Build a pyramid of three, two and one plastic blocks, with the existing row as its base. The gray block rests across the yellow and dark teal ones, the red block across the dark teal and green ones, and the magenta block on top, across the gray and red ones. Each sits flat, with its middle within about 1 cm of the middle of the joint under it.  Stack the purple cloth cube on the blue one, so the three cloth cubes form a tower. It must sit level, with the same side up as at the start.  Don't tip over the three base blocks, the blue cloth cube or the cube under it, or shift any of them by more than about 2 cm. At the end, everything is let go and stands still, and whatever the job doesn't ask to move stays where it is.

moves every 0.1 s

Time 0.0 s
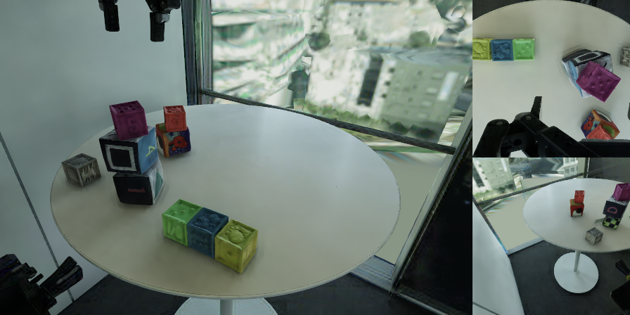C529 R461515363491600500412492547088e389438270

R487503507
R474506514
R463509520500500499500
R457510523
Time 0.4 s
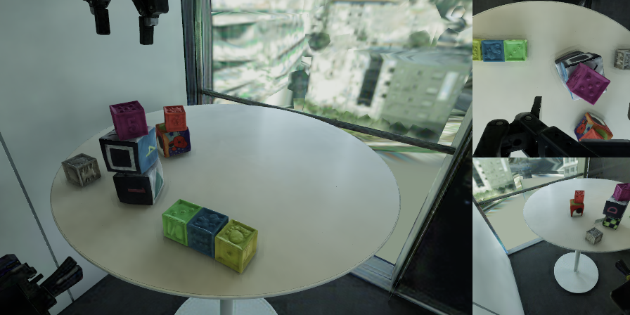C529 R454517366491600498411492546088e389438271

R456511523502501497500
R469507515502502498500
R470509513502502498500
R469511514503502498500
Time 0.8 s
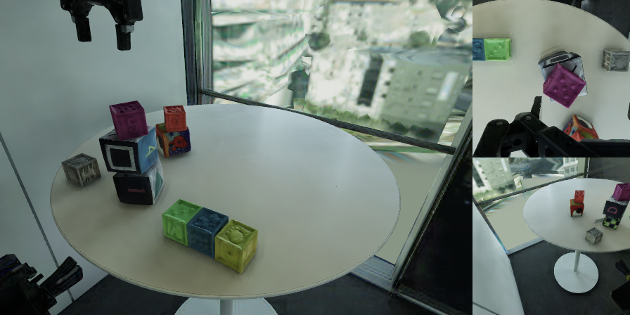C529 R443520372493600498411494545088e387439270

R463514517503502498500
R471511513502502499500
R470514513502502499500
R470516514502502499500
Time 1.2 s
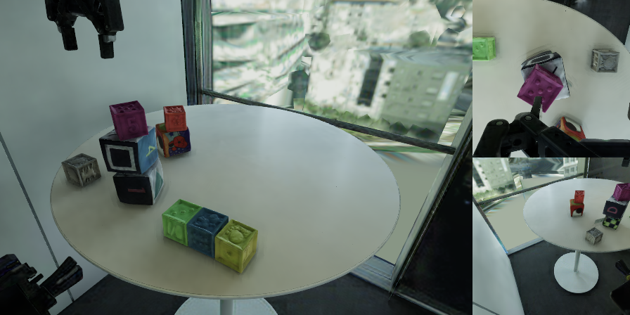C529 R434525377494600498411495545088e386439270

R466521517502502498500
R474516513502502498500
R475520514502502499500
R475524515502502499500
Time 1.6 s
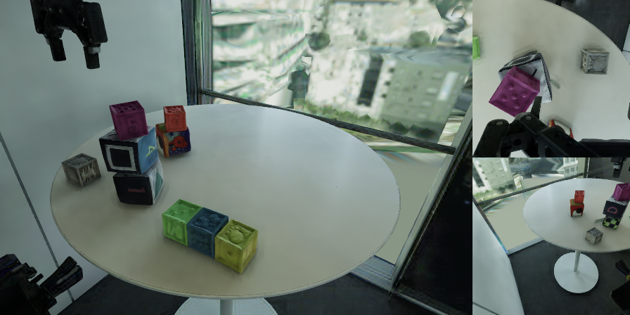C529 R425530381496600499411497545088e385439271

R472530517502502499500
R478524514
R479527513
R480530513
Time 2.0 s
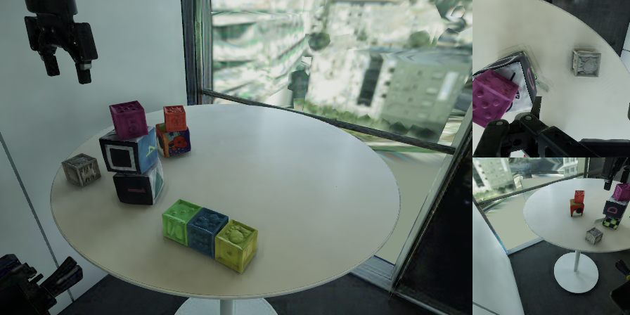C529 R418538384497600499411497545088e386438274

R478536514501502499500
R482528511
R484532511
R486535510
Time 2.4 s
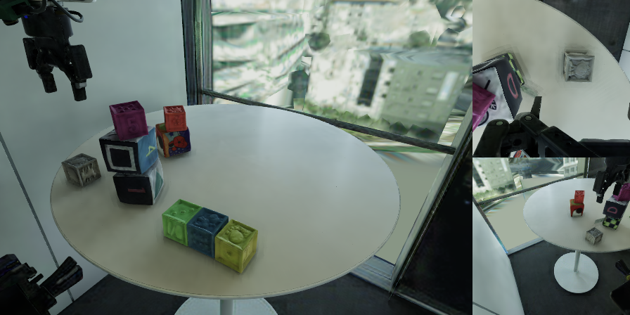C529 R413548387497600499411498545088e387438278

R486541511501502499500
R490532508
R492534507
R495534506501502498500
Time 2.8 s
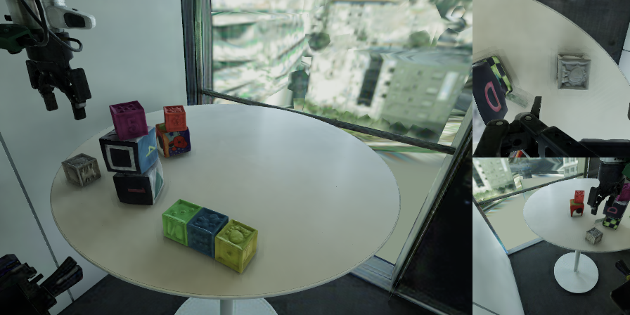C529 R409558389497600499411498545088e389438284

R496535506501501497500
R496533505501501497500
R497523504
R499518503
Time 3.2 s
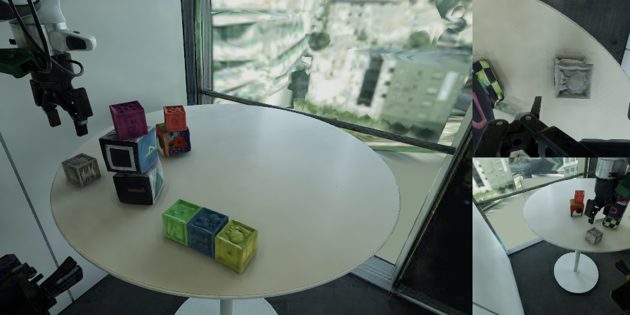C529 R408567390498600499411499545088e391439290

R500515503
R501514503
R500513502
R500513502
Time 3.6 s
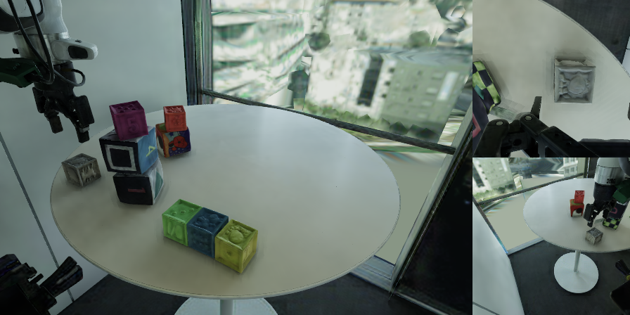C529 R408571390498600500411499546088e392439292

R500512502
R501511502
R501511502
R501508502
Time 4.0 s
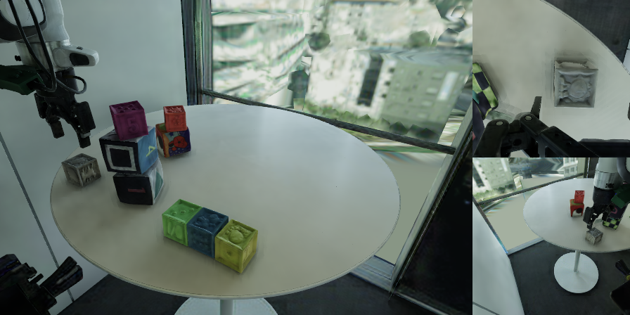C529 R408574390499600500411499546088e393440294

R501505502
R501503502
R501501502
hold
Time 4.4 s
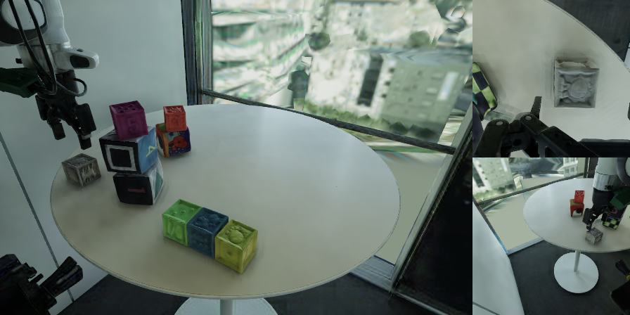C529 R408575390499600500411499546088e393440295

hold
hold
hold
hold
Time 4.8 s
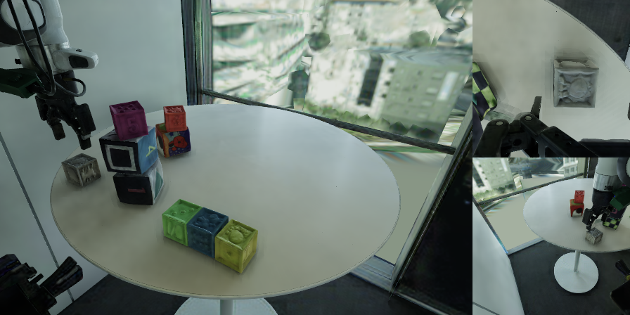C529 R408575390500600500411500546088e393440296

hold
R502512500
R503521500
R503528500
R503529501
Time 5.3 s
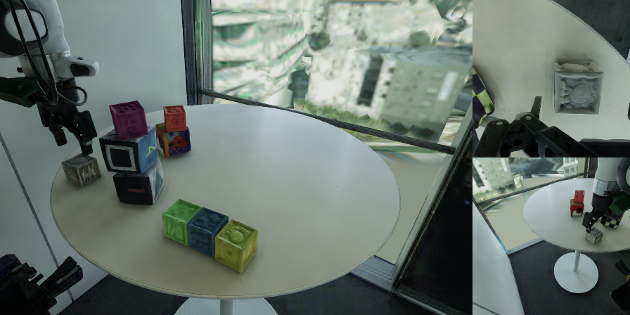C529 R408580390500600501411500546088e394441298

R503521501
R503516502
R504513502
R504511502
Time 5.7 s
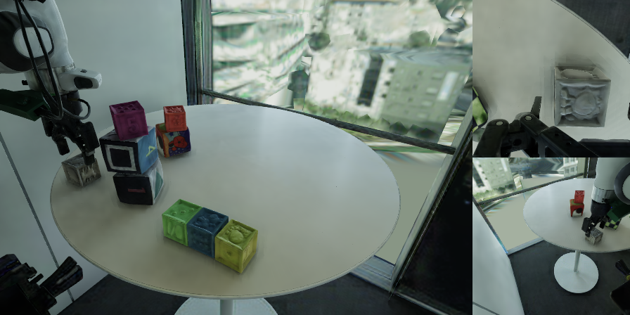C529 R408586390500600501411500546088e397442303

R504511502
R504511501
R504511501
R504511501
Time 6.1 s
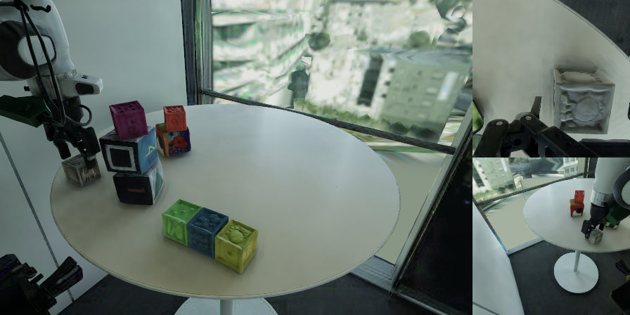C529 R407589390500600501411500546088e398443305

R504508501
R504505501
R505502501
R505501501
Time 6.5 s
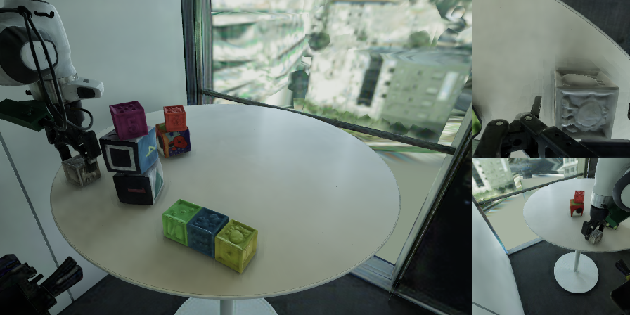C529 R408590390500600500411500546088e398444306

R504500501
R502500502499500500460
R501500502499500500460
R500500502499500500460
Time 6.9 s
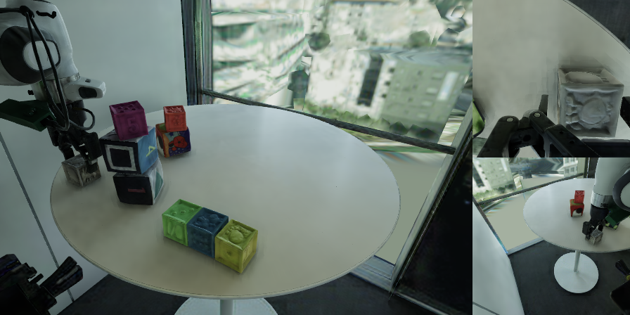C529 R409590391500600501411500546072e399444307

R499500500499500500460
R499500499499500500460
R499500499499500500460
R499500498499500500460
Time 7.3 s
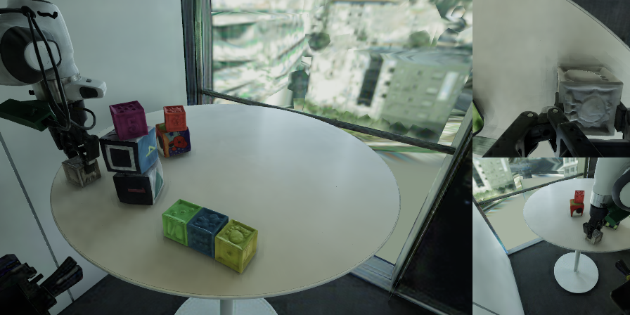C529 R409590391500600501411500546050e399444307

R499500498499500500460
R499500498499500500460
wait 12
R499485498
R499469498
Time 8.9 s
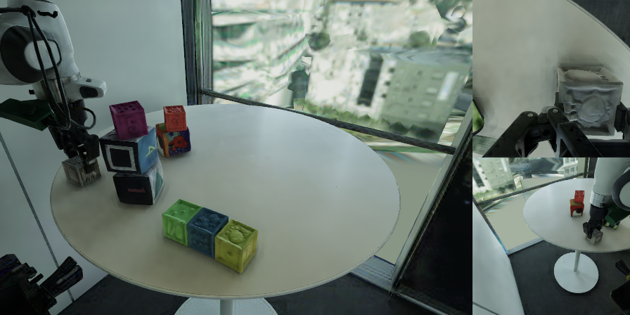C529 R409590391500600500411500546050e398443306

R500447498
R499429496
R500417492
R501413489
